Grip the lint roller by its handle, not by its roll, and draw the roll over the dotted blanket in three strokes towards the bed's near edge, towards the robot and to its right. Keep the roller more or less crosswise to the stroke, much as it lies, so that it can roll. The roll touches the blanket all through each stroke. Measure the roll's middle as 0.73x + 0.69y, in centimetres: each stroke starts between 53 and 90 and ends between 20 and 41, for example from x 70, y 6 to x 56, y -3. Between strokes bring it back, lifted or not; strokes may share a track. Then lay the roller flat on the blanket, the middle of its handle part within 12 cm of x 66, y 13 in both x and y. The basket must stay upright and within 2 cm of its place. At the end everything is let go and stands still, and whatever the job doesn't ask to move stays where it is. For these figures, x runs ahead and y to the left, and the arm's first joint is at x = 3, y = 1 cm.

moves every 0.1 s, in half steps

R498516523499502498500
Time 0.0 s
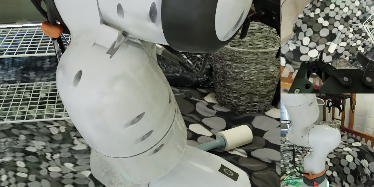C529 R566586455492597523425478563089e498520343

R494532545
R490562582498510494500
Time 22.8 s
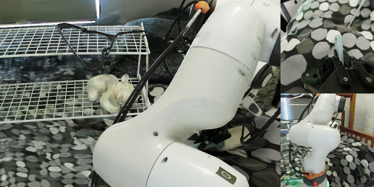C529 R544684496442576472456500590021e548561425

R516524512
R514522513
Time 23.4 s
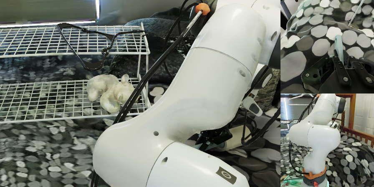C529 R545686497444577471455501589021e549562426

R504512507
R502510506
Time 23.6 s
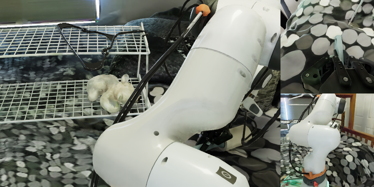C529 R545687497444578471455501589021e549563426

R501506504
R501506502
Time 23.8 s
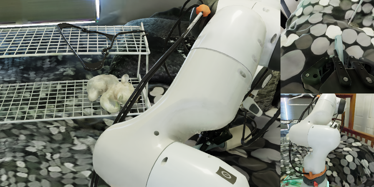C529 R545687498444578471455501589021e549563426

R500504500
R500504500
R502504499
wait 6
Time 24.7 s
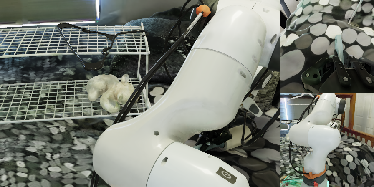C529 R545687498444578471455501589021e549564426

R502502499502502499524
R502502499502502499524
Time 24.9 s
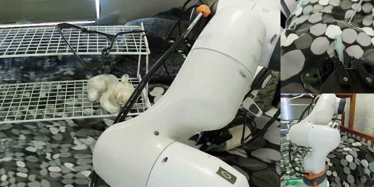C529 R546687498444578472455501589025e549564426

R502502499502502501524
R495494491499500502515
